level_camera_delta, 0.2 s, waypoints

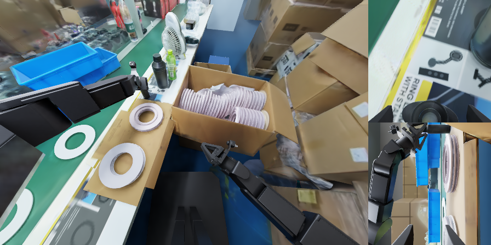R 90 454 140, -75 1 66, 0 100 -1, 25. L -263 438 521, -7 71 70, 100 1 9, 61. Base. Camera 543, 0 87 50, 100 0 0

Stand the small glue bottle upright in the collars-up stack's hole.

R500500500500500500501 L500498502501500500457 B500500500
